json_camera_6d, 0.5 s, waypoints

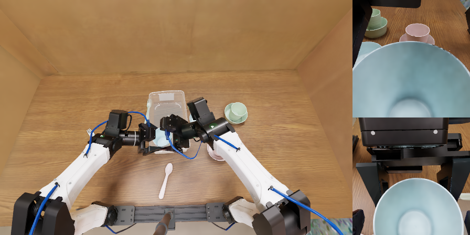R -45 75 625, -82 25 51, -1 -91 42, 91. L -59 90 664, 93 10 36, 8 90 -43, 70. Camera 814, -1 -43 -90
{"right": {"position": [-0.045, 0.075, 0.625], "rotation": [-0.567, -0.340, -0.750, -0.012, -0.907, 0.420], "gripper": 0.091}, "left": {"position": [-0.059, 0.090, 0.664], "rotation": [0.370, -0.429, -0.824, 0.075, 0.898, -0.433], "gripper": 0.070}}

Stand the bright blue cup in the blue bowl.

{"right": {"position": [-0.047, 0.074, 0.632], "rotation": [-0.585, -0.357, -0.729, 0.015, -0.903, 0.430], "gripper": 0.092}, "left": {"position": [-0.059, 0.090, 0.664], "rotation": [0.370, -0.428, -0.825, 0.075, 0.899, -0.432], "gripper": 0.029}}
